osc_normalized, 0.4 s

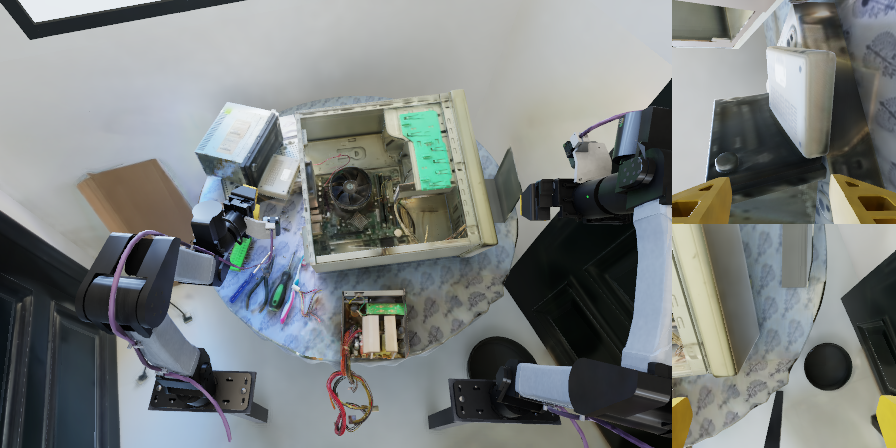R 279 -351 310, 46 3 -89, 2 -100 -2, 93. L 419 243 109, 91 -30 -28, -27 8 -96, 45. Camera -100 18 861, 52 3 -85, 3 -100 -1

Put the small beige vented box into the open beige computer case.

[0.000, 0.000, 0.000, 0.000, 0.000, 0.000, -1.00, 0.000, 0.000, -0.001, -0.006, 0.004, -0.008, 0.05]
